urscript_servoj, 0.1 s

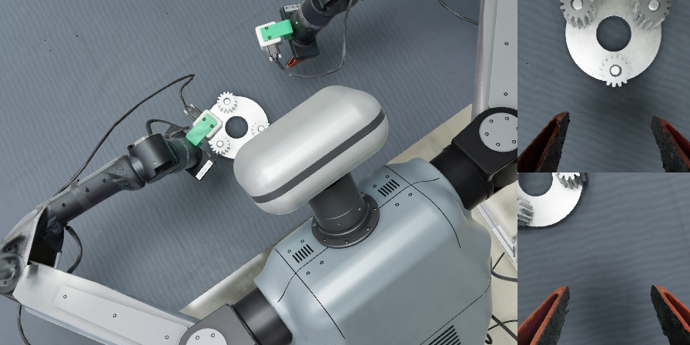R joints 24 130 -57 -20 -65 5, 391 -183 116, 12 32 -94, 94 -34 1, 60. L joints -22 144 -48 27 73 -18, 326 87 108, 7 -34 -94, -98 -21 1, 61. Camera 53 138 1361, 13 -10 -99, -59 -81 0
servoj([0.4251, 2.2700, -0.9871, -0.3454, -1.1419, 0.0953]) # right
rq_move(86) # right
servoj([-0.3795, 2.5164, -0.8425, 0.4728, 1.2671, -0.3194]) # left
rq_move(84) # left

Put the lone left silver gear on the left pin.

rq_move(83) # right
servoj([-0.4025, 2.4076, -0.8092, 0.4354, 1.2394, -0.2669]) # left
